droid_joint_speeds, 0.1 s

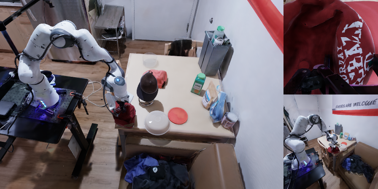R joints 28 40 -20 -120 39 151 -56, 540 66 73, -5 8 -100, -52 85 9, 64. Camera 825 -733 1253, -10 63 -77, 98 18 1

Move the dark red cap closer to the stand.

[0.02, -0.06, -0.06, 0.02, -0.02, -0.09, 0.10, 0.71]
